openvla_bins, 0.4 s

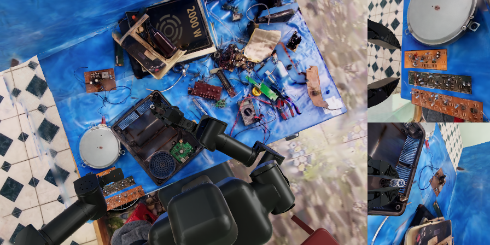R -133 -66 1342, -76 -38 53, 49 -87 7, 17. L -395 274 1274, -25 19 95, 37 92 -8, 59. Camera 1401, 0 -8 -100

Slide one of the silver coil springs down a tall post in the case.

129 128 132 128 128 128 29 128 128 128 128 128 128 156
